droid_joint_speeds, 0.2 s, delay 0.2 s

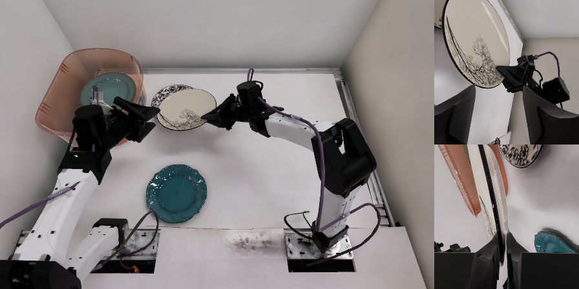R joints 31 108 70 5 -24 80, 385 50 164, 44 74 -50, -32 -39 -86, 5. L joints -3 55 41 -9 22 -66, 319 207 255, 85 -37 -37, 21 -41 89, 57. Camera -109 11 854, 49 0 -87, 0 -100 0

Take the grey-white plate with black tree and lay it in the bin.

[-0.01, -0.11, 0.00, 0.13, -0.01, 0.04, 1.00, -0.07, -0.05, -0.07, 0.09, -0.02, -0.02, 0.34]
